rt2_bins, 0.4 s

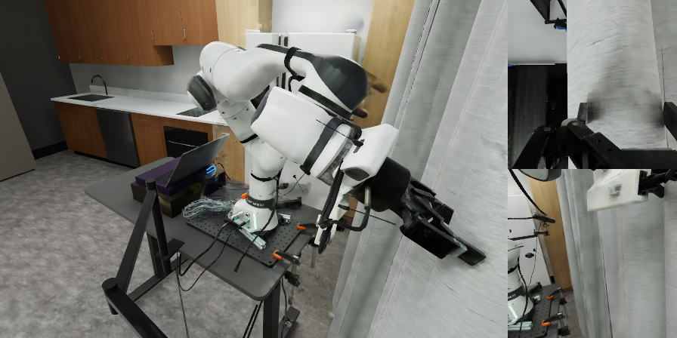R -384 -572 487, 18 -87 -46, 98 21 0, 75. Camera -782 -490 727, 74 51 -43, 57 -82 0

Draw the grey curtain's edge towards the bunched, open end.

0 212 142 129 128 128 128 142
